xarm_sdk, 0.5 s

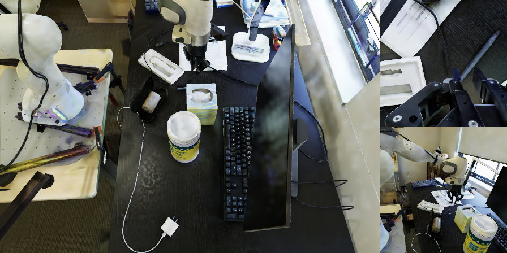R 513 130 87, -1 0 -100, 63 -78 -1, 24. Camera 442 -538 880, 3 45 -89, 100 -7 0
arm.set_servo_cartesian([512.9, 130.1, 87.1, -179.4, 0.4, 38.9])
arm.set_gripper_position(229)

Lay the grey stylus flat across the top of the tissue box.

arm.set_servo_cartesian([516.0, 108.8, 59.5, -183.9, 0.4, 13.5])
arm.set_gripper_position(228)
